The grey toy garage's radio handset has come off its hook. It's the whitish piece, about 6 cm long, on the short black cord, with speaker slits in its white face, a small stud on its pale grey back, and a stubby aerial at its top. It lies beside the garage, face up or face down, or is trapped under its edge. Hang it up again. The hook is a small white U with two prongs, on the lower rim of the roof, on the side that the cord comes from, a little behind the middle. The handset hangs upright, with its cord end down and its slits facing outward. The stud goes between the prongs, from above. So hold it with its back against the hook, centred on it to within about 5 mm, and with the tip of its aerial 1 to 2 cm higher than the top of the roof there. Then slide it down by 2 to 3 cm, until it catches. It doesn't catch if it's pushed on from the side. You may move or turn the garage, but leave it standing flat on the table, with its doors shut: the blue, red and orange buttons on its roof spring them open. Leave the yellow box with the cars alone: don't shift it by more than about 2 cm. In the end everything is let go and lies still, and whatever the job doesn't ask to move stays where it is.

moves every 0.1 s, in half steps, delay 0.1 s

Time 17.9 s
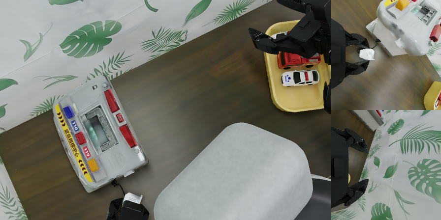C580 R553726348441557557569500572092e603716239 L478782240508585551595509470043e481689132

L482498497497500501490
L480498496498500504490
L484498496
L486498496497500501490
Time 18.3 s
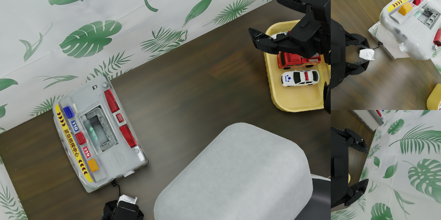C580 R553726348441557557569500572092e603716239 L474782238506587550595510470043e479689132

L486500496
L486500496497498501490
L487500495
L493500497
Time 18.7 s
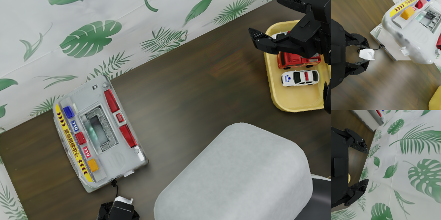C580 R553726348441557557569500572092e603716239 L472782237505587548595510471043e478689132

hold
hold
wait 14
L500500500499500502514
L500500500499500502514
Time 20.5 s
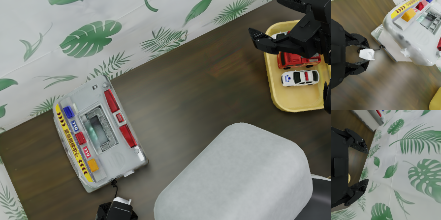C580 R553726348441557557569500572092e603716239 L471782237505588548595510471043e478689132

L502500501500500500512
L498498506502500501506
L497498503
hold
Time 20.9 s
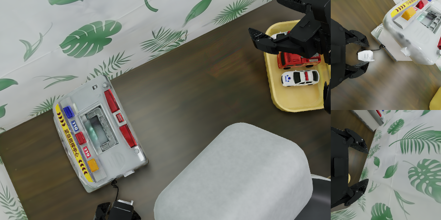C580 R553726348441557557569500572092e603716239 L471783237505588548595510471055e478689133

hold
hold
L498502499488502503500
L498502499476504505500
L507496514475506503500
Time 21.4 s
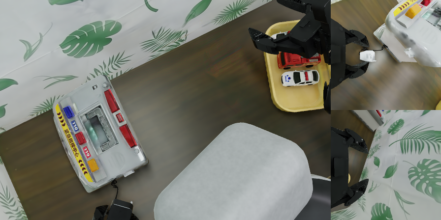C580 R553726348441557557569500572092e603716239 L470784235503591541595510471056e476692136

L507498514475508503500
L506500516476508505500
L505502515476508505500
L506502511486506503500
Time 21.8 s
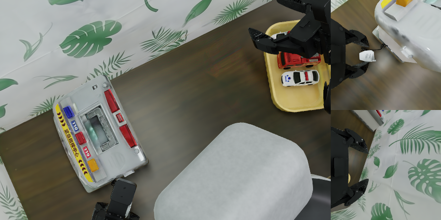C580 R553726348441557557569500572092e603716239 L469784236501597523594507466056e464705150

L515506500492504499500e520520524
L516508498
hold
hold
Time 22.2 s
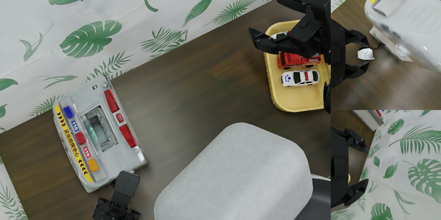C580 R553726348441557557569500572092e603716239 L471784237501598518593506464056e466709156

hold
hold
L501500498500500500460
L500500500500500500460
L500500500500500500460
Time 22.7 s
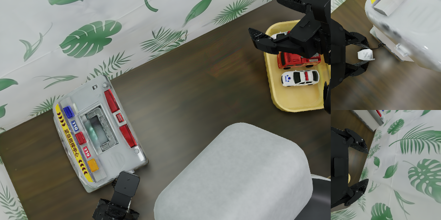C580 R553726348441557557569500572092e603716239 L471784236501598518593506464046e466709155

L500500500500500500460
L500500500500500500460
L500500500500500500460
hold
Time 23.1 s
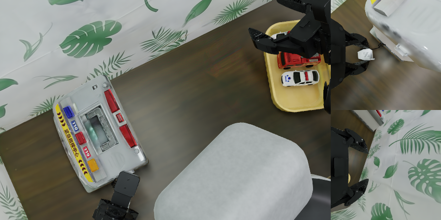C580 R553726348441557557569500572092e603716239 L471784236501598518593506464044e467709155

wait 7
L506486518514498497490
L512472538529498497490
L512466533535492495490
L509466525533490494490e593446433
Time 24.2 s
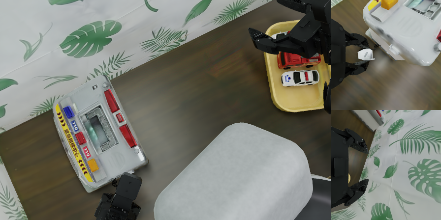C580 R553726348441557557569500572092e603716239 L473781242503595532593509464044e475705148

L503468519532488496490
L503472514529488497490
L502476505528488496490
L502474505529488497490
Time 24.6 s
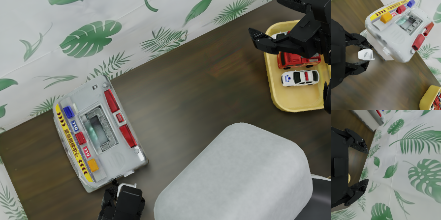C580 R553726348441557557569500572092e603716239 L476774248504584554595513473044e490694137

L502480496527486498490e513440460
L503484493527486498490e495446465
L506484492526488500490
L505488487524488499490
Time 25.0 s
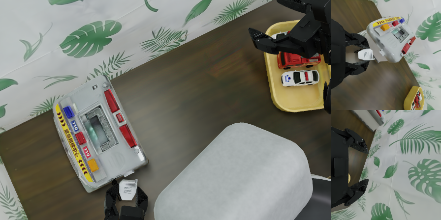C580 R553726348441557557569500572092e603716239 L477768250499569572598516486044e494683130

L507488488525486497490e490470483
L505488487524486499490e480478485
L510488487524488499490
L512488488525486497490
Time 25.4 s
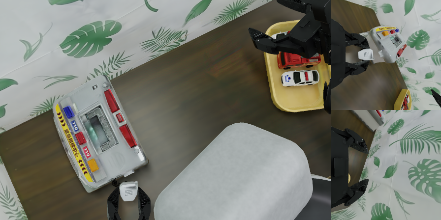C580 R553726348441557557569500572092e603716239 L478764249491553584598517499044e493677127

L510490487525484497490
L509490489527484498490e487516505
L508490492527486498490e481526509
L513488495527488498490
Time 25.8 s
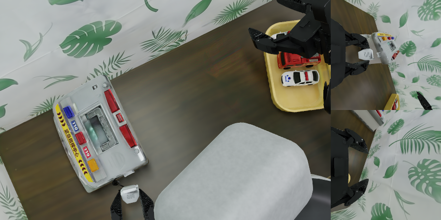C580 R553726348441557557569500572092e603716239 L479760248481535592598515514044e494678128

L510486496527486498490
L510486498527486498490
L507484503529486499490e492548529
L508484506529486499490e488554534
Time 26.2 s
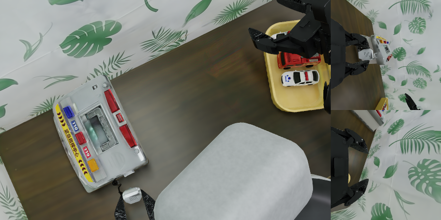C580 R553726348441557557569500572092e603716239 L480756247471516594596510528044e495686132

L512484512529490499490
L511482515529488497490
L507480520530488495490
L505480524530488495490e492560560
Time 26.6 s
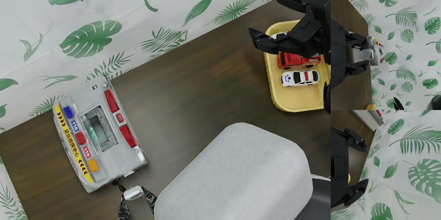C580 R553726348441557557569500572092e603716239 L481751248462496593593501538044e495696140

L504488517518492499490e484538537
L508496512506502500490
L506500502
hold
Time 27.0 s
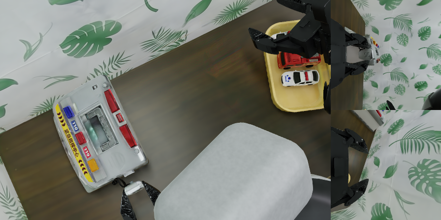C580 R553726348441557557569500572092e603716239 L481750251458487590591496542044e494702146

hold
hold
hold
hold
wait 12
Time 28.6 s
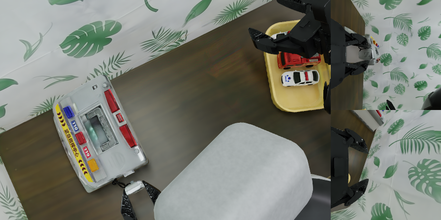C580 R553726348441557557569500572092e603716239 L482749251458487590591496541044e494703146

hold
hold
hold
hold
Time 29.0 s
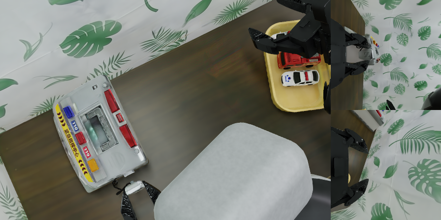C580 R553726348441557557569500572092e603716239 L482749251458487590591496541044e494703146

hold
hold
hold
hold
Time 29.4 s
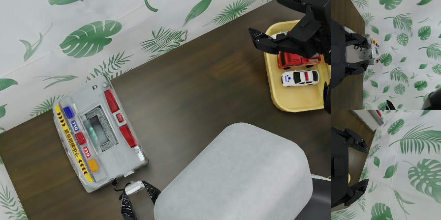C580 R553726348441557557569500572092e603716239 L482749251458487590591496541044e494703146

L498500506
L493500510
L490500513
L492498514e468508504
L492500514e464510504
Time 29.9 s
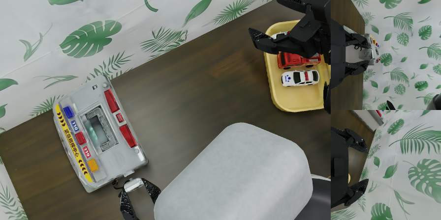C580 R553726348441557557569500572092e603716239 L481750253458487590591496542044e493703147

L494498515503502499490
L494504508
L496512505
L497512501
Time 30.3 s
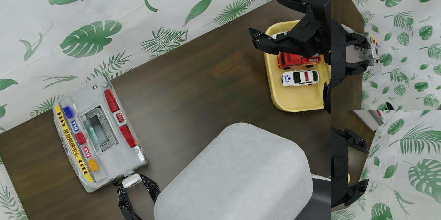C580 R553726348441557557569500572092e603716239 L480750255459486590591495541044e488705148

L497512501e479508509
L497514501e476510510
L501512503
L500512500
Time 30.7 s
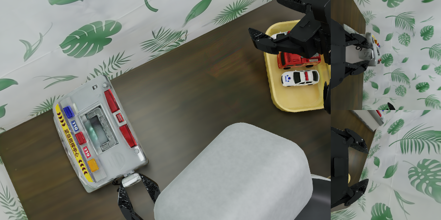C580 R553726348441557557569500572092e603716239 L480753255458486590591495541044e486707151

L498514499
L498512499
L502508501e487504505
L500504500e487502501
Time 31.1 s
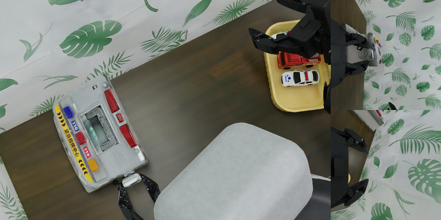C580 R553726348441557557569500572092e603716239 L480755255458486590591495541044e486709153

hold
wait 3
L502502496
L503500493
L503500493
